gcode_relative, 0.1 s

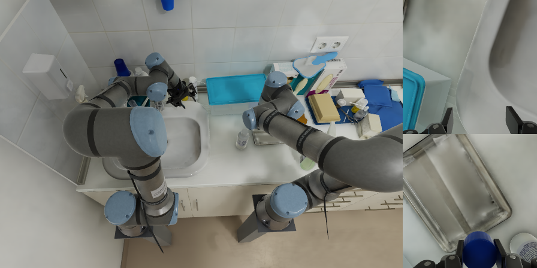R 400 -292 106, 0 -1 -100, -86 51 0, 37. L 523 55 144, 2 -41 -91, -34 86 -39, 63. Camera -195 12 1015, 52 -1 -85, -4 -100 -1

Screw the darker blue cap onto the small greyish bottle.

T1 G91 G1 X-1.0 Y1.7 Z1.8 A0.0 B0.0 C0.9 S0.4
T2 G91 G1 X-4.5 Y-4.0 Z-1.3 A-0.4 B0.4 C1.0 S63.1
